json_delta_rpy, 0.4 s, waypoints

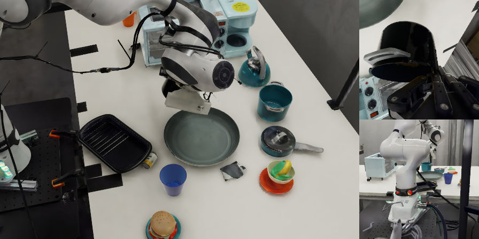R 547 77 183, -24 76 -61, -90 6 43, 5. Camera 363 -846 1031, 15 65 -75, 97 -23 0

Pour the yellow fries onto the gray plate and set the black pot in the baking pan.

{"arm": {"position": {"x": -11.3, "y": -27.1, "z": 8.2}, "rotation": {"roll": -3.1, "pitch": 18.2, "yaw": -16.3}, "grip": 0.00}}
